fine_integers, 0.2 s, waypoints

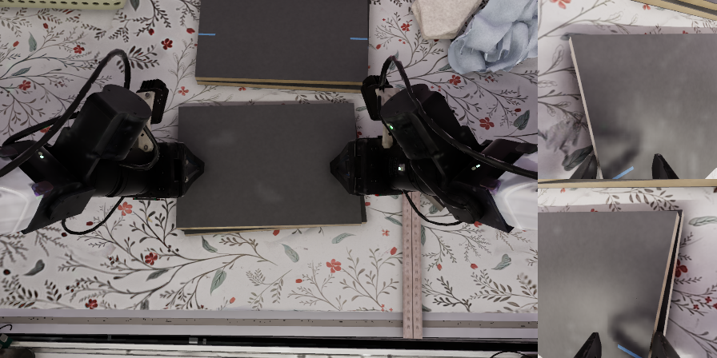R 275 -96 39, 29 53 -80, 21 -85 -49, 40. L 268 123 40, 31 -50 -81, -15 -86 48, 40. Camera -7 -1 875, 30 1 -95, 1 -100 -1
27544,-9597,3882,-25519,-1660,-4612,4042,26783,12277,3991,25750,-881,4618,3995

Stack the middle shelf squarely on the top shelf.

27679,-7887,7748,-24638,-2070,-4763,4008,27205,10117,9058,24527,-1367,5060,3948
